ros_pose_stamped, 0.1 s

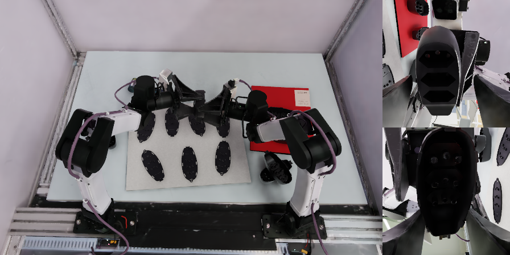R 338 -1 168, 24 97 -1, 0 -1 -100, 52. L 370 16 175, 35 -92 -17, 4 -16 99, 79. Camera -160 21 945, 49 1 -87, 2 -100 0
right_pose: {position: {x: 0.3378, y: -0.0010, z: 0.1677}, orientation: {x: -0.707, y: 0.086, z: -0.088, w: 0.697}}
right_gripper: {position: 0.0516}
left_pose: {position: {x: 0.3700, y: 0.0155, z: 0.1747}, orientation: {x: 0.753, y: 0.130, z: 0.123, w: 0.634}}
left_gripper: {position: 0.0787}

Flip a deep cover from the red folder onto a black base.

right_pose: {position: {x: 0.3373, y: -0.0010, z: 0.1685}, orientation: {x: -0.707, y: 0.084, z: -0.088, w: 0.697}}
right_gripper: {position: 0.0106}
left_pose: {position: {x: 0.3693, y: 0.0156, z: 0.1707}, orientation: {x: 0.754, y: 0.135, z: 0.116, w: 0.633}}
left_gripper: {position: 0.0352}
